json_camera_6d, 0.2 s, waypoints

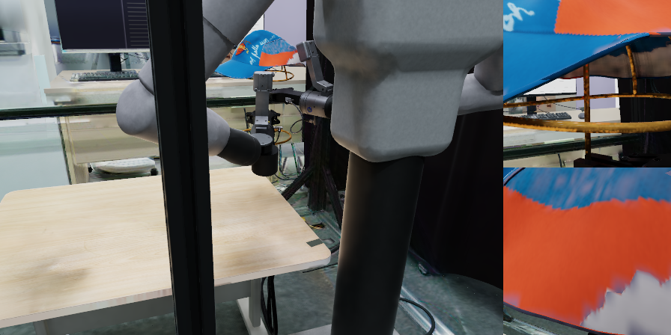R 37 -205 1050, -71 -26 66, 71 -26 66, 4. L 33 -159 1070, 5 -49 87, 100 2 -4, 4. Camera 513, 1 -93 -37
{"right": {"position": [0.037, -0.205, 1.050], "rotation": [0.005, -0.930, -0.368, 0.706, -0.257, 0.660], "gripper": 0.004}, "left": {"position": [0.033, -0.159, 1.070], "rotation": [-0.001, -0.870, -0.494, 0.999, 0.023, -0.042], "gripper": 0.004}}

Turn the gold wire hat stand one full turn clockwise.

{"right": {"position": [0.038, -0.204, 1.051], "rotation": [0.002, -0.930, -0.367, 0.706, -0.259, 0.659], "gripper": 0.000}, "left": {"position": [0.033, -0.162, 1.071], "rotation": [0.001, -0.866, -0.500, 0.999, 0.025, -0.042], "gripper": 0.000}}
